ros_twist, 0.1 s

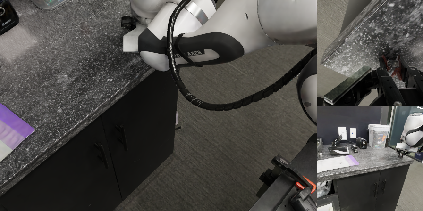R 827 -146 17, 32 -23 -92, 67 74 5, 25. Camera 296 317 777, 38 -37 -85, -69 -73 0

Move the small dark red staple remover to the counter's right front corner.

twist: {linear: {x: 0.000, y: 0.000, z: 0.000}, angular: {x: 0.00, y: 0.00, z: 0.00}}
gripper: {position: 0.007}
